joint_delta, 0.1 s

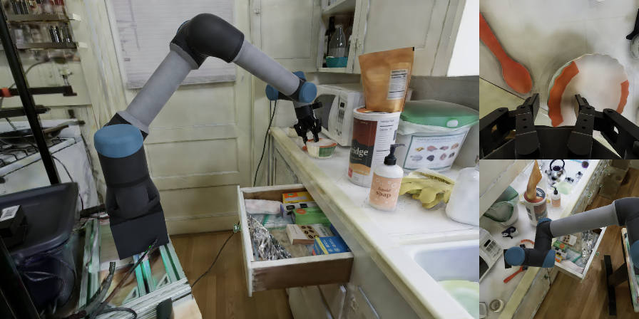R joints -179 -45 74 -124 -110 -12, 760 61 59, 8 -33 -94, 20 -92 34, 45. Camera 11 -694 384, 42 83 -37, 88 -47 -4

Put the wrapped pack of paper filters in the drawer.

R498506500498501498501
